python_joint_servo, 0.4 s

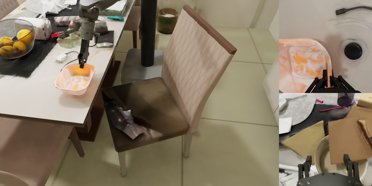R joints -9 20 -2 -125 30 62 -11, 461 -217 143, 79 13 -60, 15 -99 -1, 72. L joints 3 71 -11 -37 0 30 -48, 223 861 61, 18 40 -90, 0 -91 -41, 4. Camera -183 1629 710, 11 -69 -72, -99 -15 -1
right.servo_j([-0.150, 0.342, -0.028, -2.180, 0.518, 1.075, -0.191])
right.gripper.move(0.072)
left.servo_j([0.053, 1.236, -0.191, -0.653, 0.003, 0.519, -0.840])
left.gripper.move(0.004)

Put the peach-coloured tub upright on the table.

left.servo_j([-0.062, 1.208, -0.113, -0.590, 0.043, 0.490, -0.828])
left.gripper.move(0.000)
